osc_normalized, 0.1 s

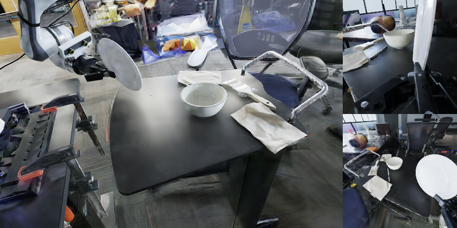R 310 278 68, 63 -77 -4, -77 -62 -12, 4. Camera 334 -423 388, 19 76 -62, 95 -30 -9

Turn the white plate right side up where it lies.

[0.000, 0.000, 0.000, -0.164, 0.200, 0.012, 1.00]
